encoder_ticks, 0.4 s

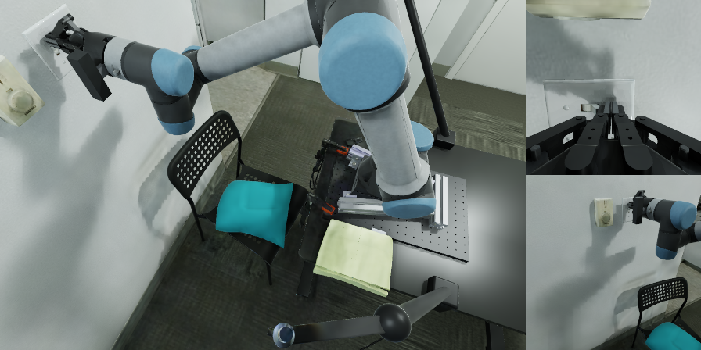R joints -168 -59 87 -208 -102 -90, 773 253 511, 100 1 0, 0 -1 100, 1. Camera 177 589 849, 20 -49 -85, -93 -38 0
140,1380,3034,-320,890,1024,1

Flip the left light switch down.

142,1390,3054,-350,889,1024,0
